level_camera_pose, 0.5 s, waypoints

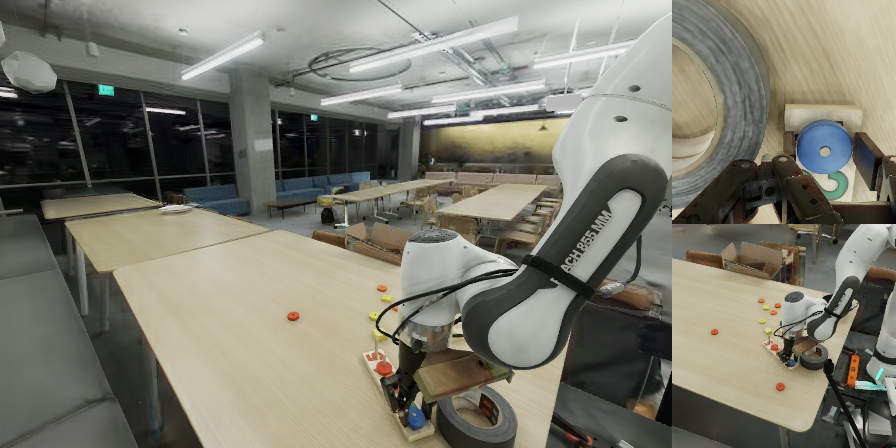R 140 461 391, 0 100 0, -95 0 -30, 41. Camera 488, 0 25 97, 100 1 0
R535615348500600500405500470041

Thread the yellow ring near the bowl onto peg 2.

R536606349500600500405500470052
